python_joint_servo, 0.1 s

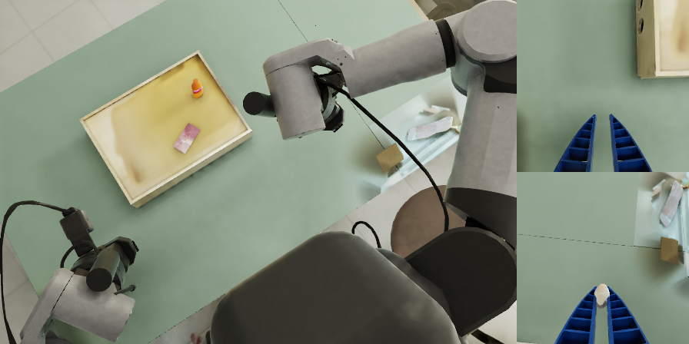R joints -82 -69 83 -117 -73 93 63, 332 -305 131, 5 -44 -90, -99 -12 1, 11. L joints -21 60 -30 -137 39 91 31, 325 229 90, 37 0 -93, 0 -100 0, 17. Camera 153 -23 983, 16 -10 -98, -54 -84 0
right.servo_j([-1.429, -1.197, 1.456, -2.042, -1.280, 1.614, 1.103])
right.gripper.move(0.011)
left.servo_j([-0.360, 1.053, -0.525, -2.394, 0.682, 1.596, 0.545])
left.gripper.move(0.017)

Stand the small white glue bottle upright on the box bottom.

right.servo_j([-1.495, -1.103, 1.490, -2.017, -1.266, 1.607, 1.054])
right.gripper.move(0.000)
left.gripper.move(0.018)
